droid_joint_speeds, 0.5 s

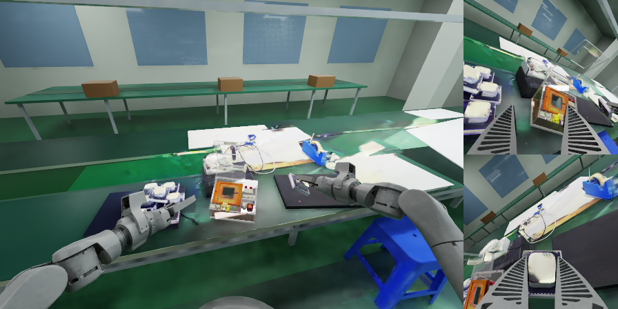R joints -67 -32 9 -98 67 -49 -3, 536 -288 181, 83 33 -46, 6 -85 -52, 53. L joints 101 36 -11 -125 -68 26 2, 393 209 188, 86 -40 -33, -19 -84 51, 93. Base. Camera -118 26 685, 87 0 -50, 0 -100 1

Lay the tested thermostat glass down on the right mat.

[0.28, -0.08, -0.22, 0.21, -0.25, -0.04, -0.20, 0.62, 0.02, -0.03, 0.13, -0.10, 0.30, -0.06, 0.37, 0.28, 0.000, 0.000, 0.000]
